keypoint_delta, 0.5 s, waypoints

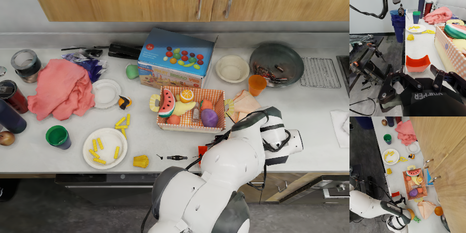R 122 1030 350, -84 54 1, 1 0 100, 88. Camera 1073, 0 89 46, 100 0 0

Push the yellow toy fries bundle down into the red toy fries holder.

R443444499500499494499499503
